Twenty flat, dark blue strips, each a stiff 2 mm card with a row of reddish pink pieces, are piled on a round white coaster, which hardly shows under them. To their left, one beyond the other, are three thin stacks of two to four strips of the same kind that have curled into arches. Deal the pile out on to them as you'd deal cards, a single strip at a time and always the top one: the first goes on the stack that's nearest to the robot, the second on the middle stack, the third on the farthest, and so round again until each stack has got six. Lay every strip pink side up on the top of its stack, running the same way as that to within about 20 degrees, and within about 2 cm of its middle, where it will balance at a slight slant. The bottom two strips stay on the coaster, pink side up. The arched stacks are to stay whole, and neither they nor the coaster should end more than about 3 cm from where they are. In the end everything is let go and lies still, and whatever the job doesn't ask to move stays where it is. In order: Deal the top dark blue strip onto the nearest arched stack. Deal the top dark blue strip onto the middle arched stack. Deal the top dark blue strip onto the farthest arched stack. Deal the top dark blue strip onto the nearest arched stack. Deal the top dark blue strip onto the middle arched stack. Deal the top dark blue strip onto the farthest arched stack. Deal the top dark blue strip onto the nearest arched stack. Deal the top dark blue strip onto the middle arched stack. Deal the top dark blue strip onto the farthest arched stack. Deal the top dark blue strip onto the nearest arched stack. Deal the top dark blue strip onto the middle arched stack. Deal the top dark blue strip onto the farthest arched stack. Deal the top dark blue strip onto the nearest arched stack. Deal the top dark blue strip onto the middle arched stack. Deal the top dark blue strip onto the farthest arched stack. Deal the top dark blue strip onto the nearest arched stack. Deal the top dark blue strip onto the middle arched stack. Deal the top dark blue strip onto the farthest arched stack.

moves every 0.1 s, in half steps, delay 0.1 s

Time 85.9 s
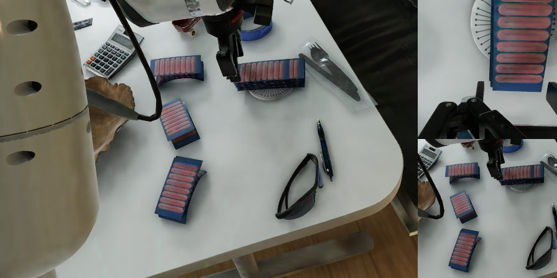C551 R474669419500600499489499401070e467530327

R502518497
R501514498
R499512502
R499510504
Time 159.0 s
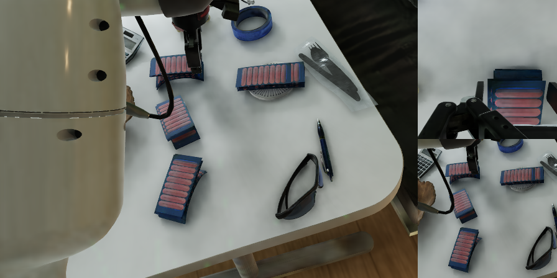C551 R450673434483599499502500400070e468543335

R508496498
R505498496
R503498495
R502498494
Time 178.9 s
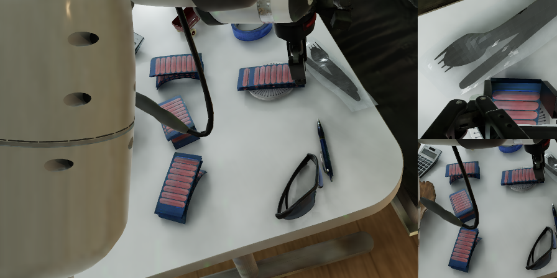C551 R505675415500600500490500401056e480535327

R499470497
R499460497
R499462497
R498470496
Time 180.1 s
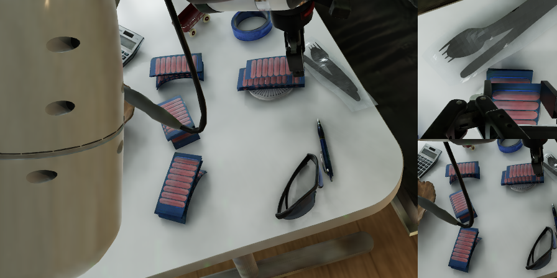C551 R505669414500600500491500400056e479531324

hold
R486490493498508499490
R470482487498516499490
R446474477498530496490
R425468468496540495490
R430470471496538495490
R427476466497542493490
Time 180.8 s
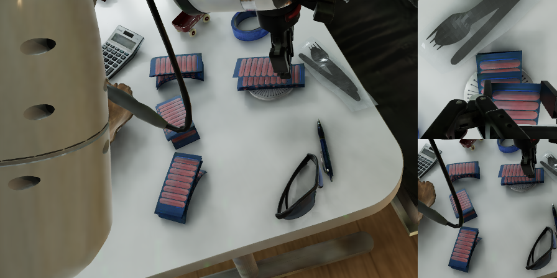C551 R497666412500600499479499402056e476528322

R429482463496546492490
R443488467498540492490
R438492467498542492490
R433494468498546492490
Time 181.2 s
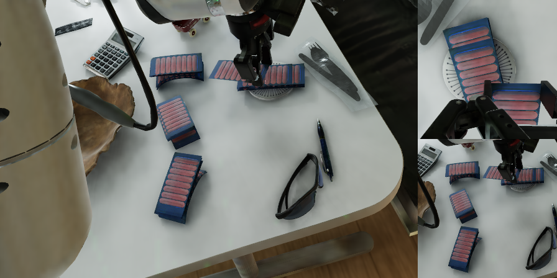C551 R486663407502600495461496408056e469523320

R441496473500540493490
R435496474501542491490
R432496472501546491490
R442496476501540491490
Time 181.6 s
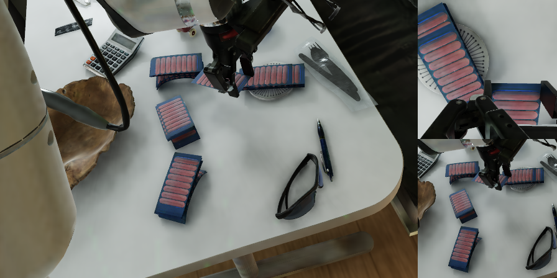C551 R475663401503600492444495417056e463520318

R435496474501542491490
R431496474501546491490
R441496480503540492490
R435496479502542494490
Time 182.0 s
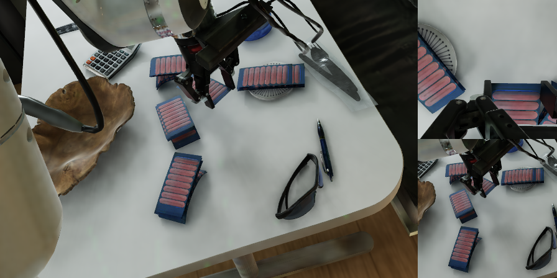C551 R464663396505599489429496429056e458518317

R432496477502544494490
R443496482502540494490
R444500480500538493490
R447502482500538493490
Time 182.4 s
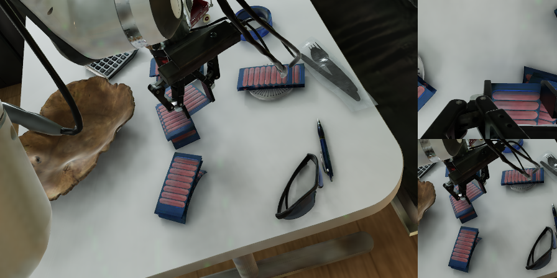C551 R454664392504599487418496444056e454516315

R453504484500536493490
R459504485502530494490
R476502494502522494490
R487506498503516495490
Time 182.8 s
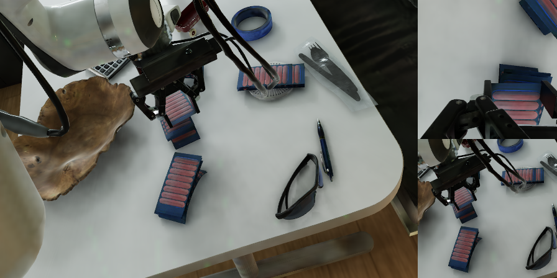C551 R446665388505599485410498456056e451516315

R493512503502514497490
R495516504504512498490
R494518506504510498490
R493522507504510498490
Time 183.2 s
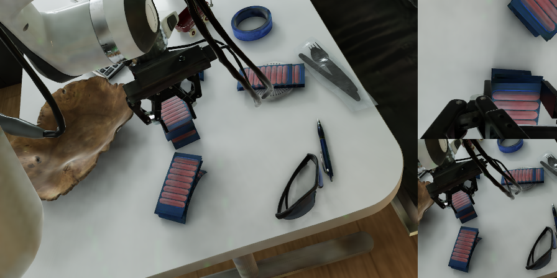C551 R445666386505599484408498460056e450516315

R492524509504510498490
R492524512504510498490
R495522516504508498490
R496518517504506498490
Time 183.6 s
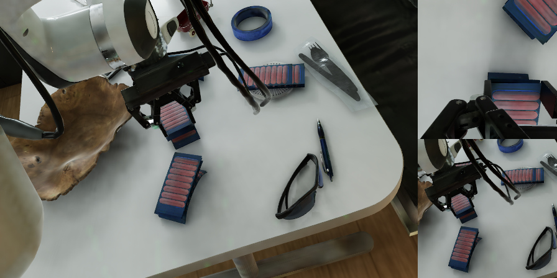C551 R444667385504599484408498462056e449516315

R498514518504506498490
R498514518504506498490
R498512518505506496490
R498514518504506498490
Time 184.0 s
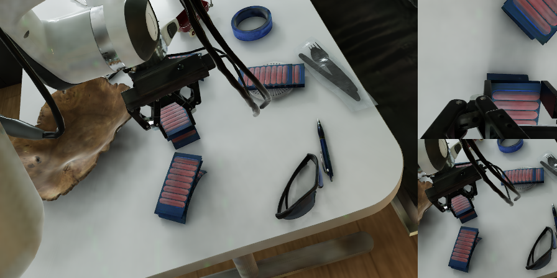C551 R444668385504599484407498462056e449517316

R497512515502504497514
R498508513501502498514
R500504512501502498514
R502500511500500500505
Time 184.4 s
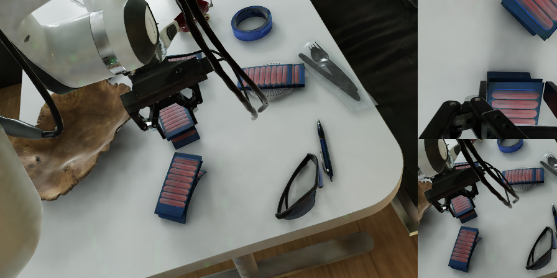C551 R443670386505599485407500464068e448518317

R503500507
hold
hold
hold
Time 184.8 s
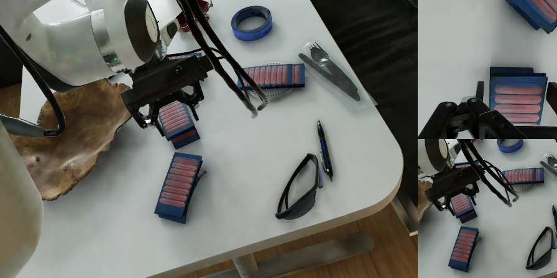C551 R443670387505599486406500465070e448518317

hold
hold
hold
R499498497
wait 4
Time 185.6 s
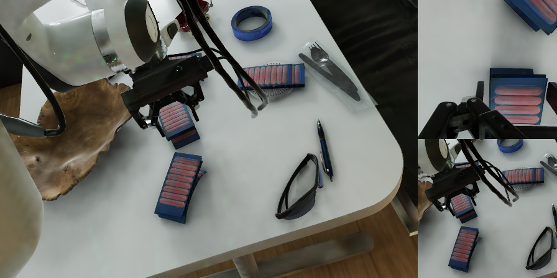C551 R443670387505599485407500464070e448518317

R503482507502496501500
R505468511502494501500
R521464526503478502500
R534462539504464505500
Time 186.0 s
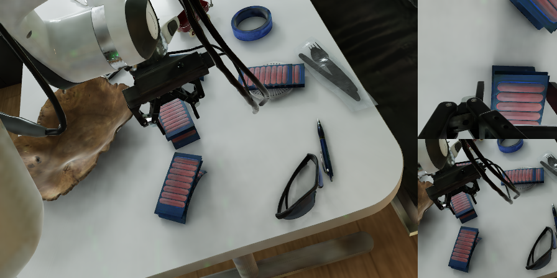C551 R444669388505599486408500462070e449518317

R548470548504454505500
R556478553506448506500
R559488556506446506500
R558498557505444503500
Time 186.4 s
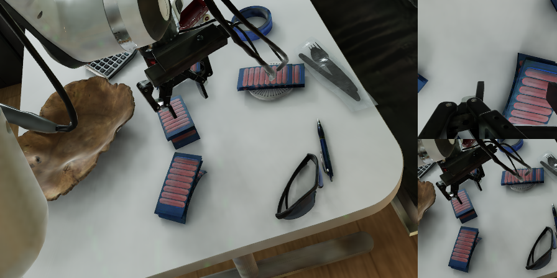C551 R451664395504599489418497442070e452518317

R557504559505444503500
R554510560505442503500
R555512562505442503500
R555512565505442503500
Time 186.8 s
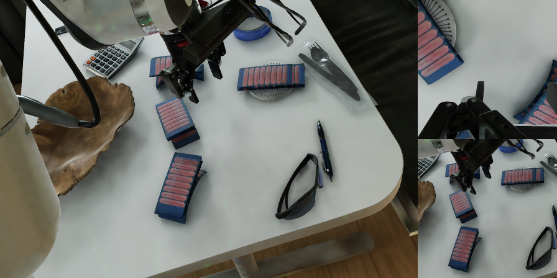C551 R460663403503600493438497422070e457520319

R555516565505442503500
R553520566505442503500
R536520547503460502500
R527530542503462502500
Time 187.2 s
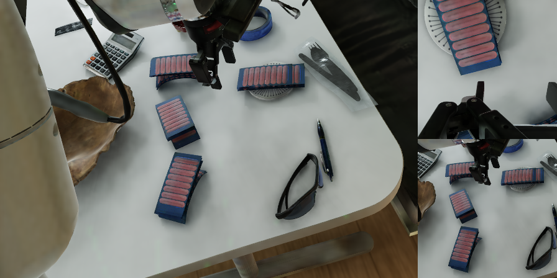C551 R469664411502600497462498408070e462523322

R522536536503464502500
R519538534503464502500
R515532529504474501500
R509532523504482501500
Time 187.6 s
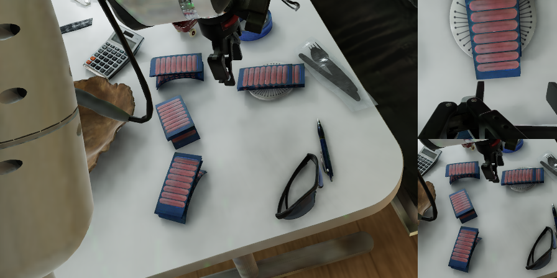C551 R473667415500600498478498403070e466527325

R504532519504486498500
R501530517504490498500
R499530516506490499500
R499528516506492499500
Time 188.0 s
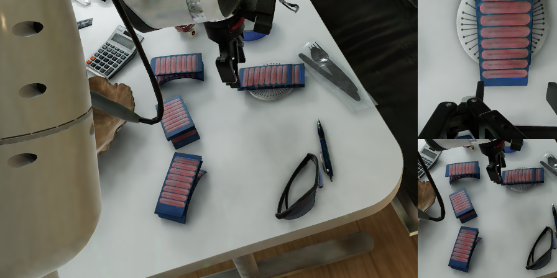C551 R474671416499600497484497401070e468530327

R500528514506492499500
R502528516506492499500
R500522514506494499500
R500516514507496497500
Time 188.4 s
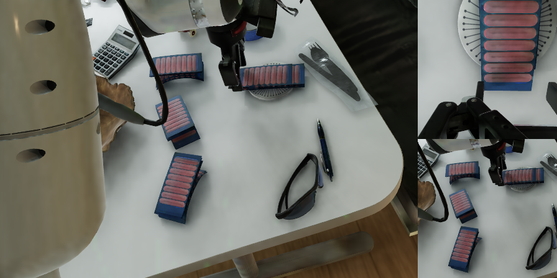C551 R474674416499600497486497401070e469532328

R498512513507496497500
R498508513507496497500
R498508511504496498500
R498508511504498498500
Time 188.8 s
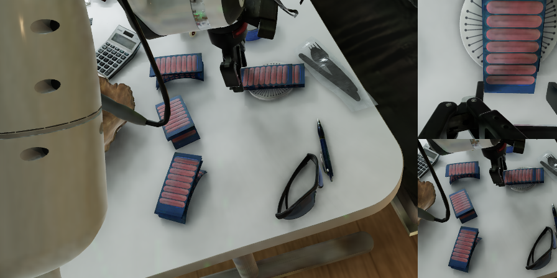C551 R474674417499600498487498401070e469533329

R499508509
R498506506
R501504503
hold
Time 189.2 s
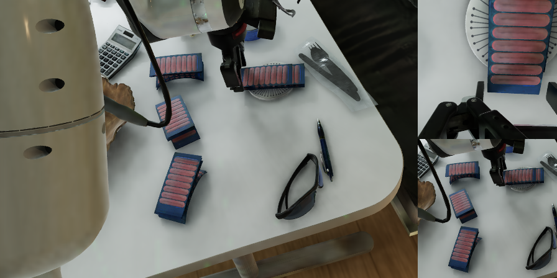C551 R474675418500600499489499401070e469534329

hold
hold
hold
hold
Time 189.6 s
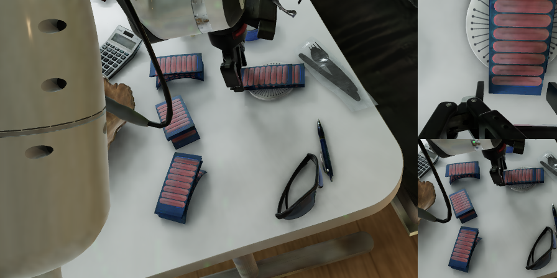C551 R474676418500600500488500401070e470534329

hold
hold
R501498498500498500493
R501500498500498500493
R498500499500500500477
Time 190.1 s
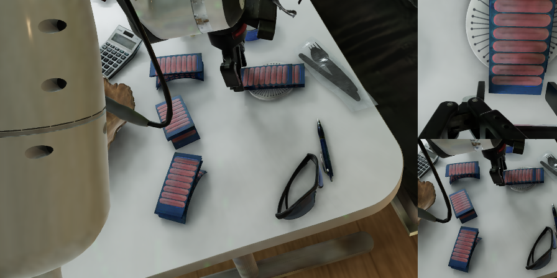C551 R474676418500600500488500401065e470534329

R498500499500500500483
R498500499500500500485
R499500497500500500489
R499490497500500500489
